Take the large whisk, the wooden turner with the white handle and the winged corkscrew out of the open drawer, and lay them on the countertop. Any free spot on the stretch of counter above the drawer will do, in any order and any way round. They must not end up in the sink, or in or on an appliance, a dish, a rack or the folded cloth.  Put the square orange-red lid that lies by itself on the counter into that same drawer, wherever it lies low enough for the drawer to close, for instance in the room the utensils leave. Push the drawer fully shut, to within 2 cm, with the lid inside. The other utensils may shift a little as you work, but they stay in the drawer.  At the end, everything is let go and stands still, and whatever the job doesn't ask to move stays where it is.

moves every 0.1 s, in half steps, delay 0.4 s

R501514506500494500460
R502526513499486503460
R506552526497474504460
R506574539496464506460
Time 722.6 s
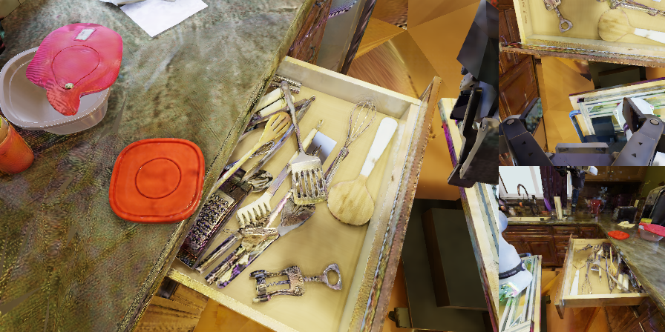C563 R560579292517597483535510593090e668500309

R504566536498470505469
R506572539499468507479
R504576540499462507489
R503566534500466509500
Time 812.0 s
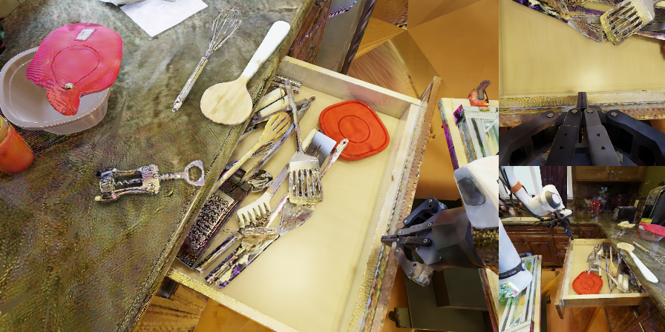C563 R559631276469593519545497589000e659499310

R485514423504500509500
R487518418505502511500
R490518423505502511500
R504532425505502511500
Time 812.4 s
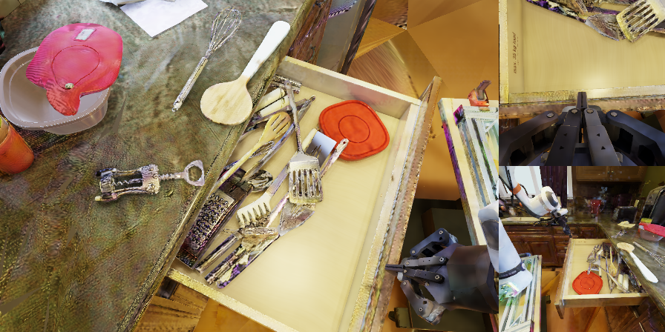C563 R558631266464591521547498588000e656500307

R515544430504500509500
R524568444504500509500
R529584455504500509500
R520576468
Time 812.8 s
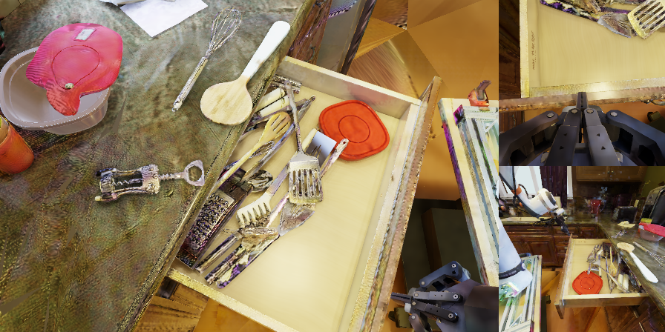C563 R559631256459588524549499587000e652500303

R507580477
R493574481
R488572484
R489568486
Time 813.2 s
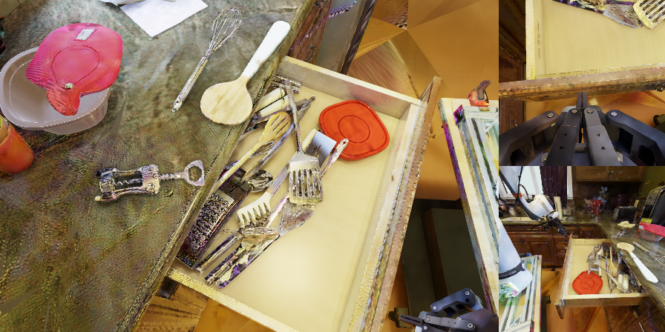C563 R564639251454585527550500586000e645501299

R488564488
R489552490
R489546490
R489540490
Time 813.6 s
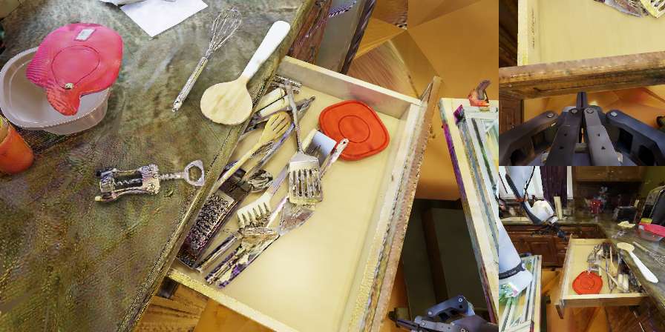C563 R564646250453584528551500586000e638503297

R489540492
R490540494
R492542493
R493540495
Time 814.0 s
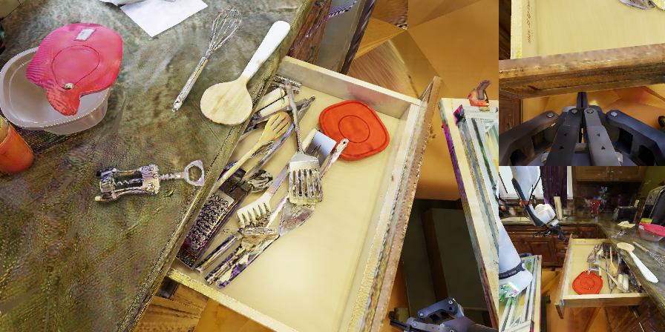C563 R563651250453584528551500586000e632505295

R494536492
R494530492
R494526492
R495522494
